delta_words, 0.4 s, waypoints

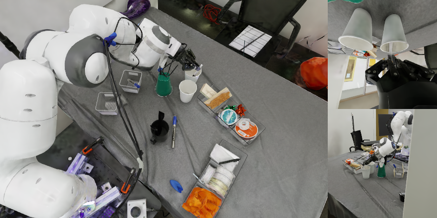R 169 753 619, 78 60 -16, 19 1 98, 9. Camera 894, 0 89 45, 100 0 0

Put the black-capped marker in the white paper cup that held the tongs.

R right 1 down 2 away 4 tipaway 1 ccw 2 tipleft 1 open 26
